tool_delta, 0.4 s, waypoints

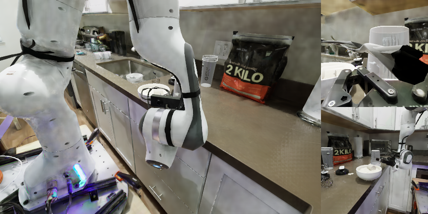R 99 274 619, 31 -26 92, 95 -3 -33, 80. Camera 380, 0 49 87, 100 -1 0

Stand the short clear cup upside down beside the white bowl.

R475500493499501503459
